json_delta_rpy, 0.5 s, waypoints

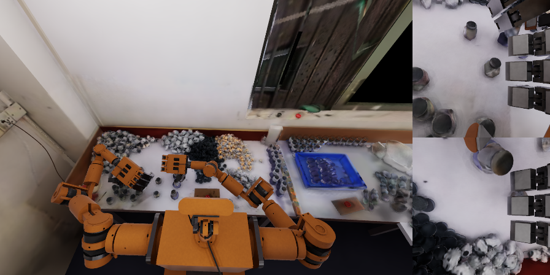R 463 204 77, 31 -29 -90, -83 -54 -11, 56, tips -133 -50 134, -158 -115 132, -134 -142 130, -111 -168 116. L 363 446 115, 41 8 -91, 22 -97 1, 53, tips -133 59 130, -147 119 128, -122 145 128, -97 169 116. Camera -122 -3 1133, 65 1 -76, 3 -100 1

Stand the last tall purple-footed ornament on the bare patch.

{"right": {"position": {"x": -5.5, "y": -22.8, "z": 41.2}, "rotation": {"roll": 0.1, "pitch": -0.2, "yaw": 0.1}, "grip": 0.48, "index": {"index_x": 1.7, "index_y": 1.3, "index_z": 0.0}, "middle": {"middle_x": 1.5, "middle_y": 1.3, "middle_z": -0.1}, "ring": {"ring_x": 2.3, "ring_y": 2.0, "ring_z": 0.3}}, "left": {"thumb": {"thumb_x": 0.3, "thumb_y": 0.0, "thumb_z": 0.1}, "index": {"index_x": 0.5, "index_y": -0.5, "index_z": -0.1}, "middle": {"middle_x": -0.6, "middle_y": 0.6, "middle_z": -0.1}, "ring": {"ring_x": 0.5, "ring_y": -0.6, "ring_z": -0.1}}}
